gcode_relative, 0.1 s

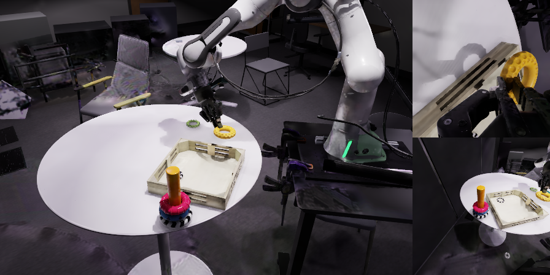R 496 -11 125, -47 43 -78, -61 48 63, 18. Camera 405 1069 741, 11 -84 -53, -99 -13 0

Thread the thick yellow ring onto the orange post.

G91 G1 X9.3 Y26.0 Z10.9 A0.2 B0.1 C-1.9 S0.0
